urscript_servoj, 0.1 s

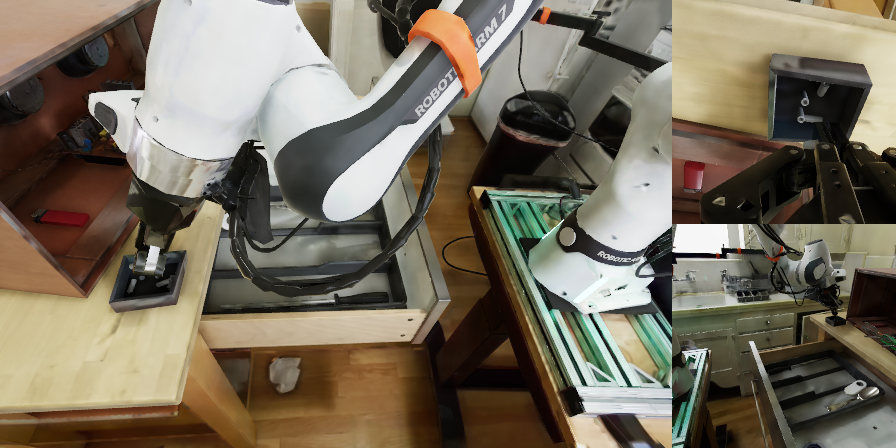R joints -9 25 20 -112 -22 164 14, 721 148 58, 48 10 -87, -23 97 -1, 6. Camera 494 381 414, -3 -67 -74, -100 -2 6
servoj([-0.1553, 0.4389, 0.3525, -1.9494, -0.3863, 2.8551, 0.2359])
rq_move(238)

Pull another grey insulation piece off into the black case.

servoj([-0.1245, 0.4687, 0.3265, -1.9138, -0.3989, 2.8565, 0.2766])
rq_move(255)
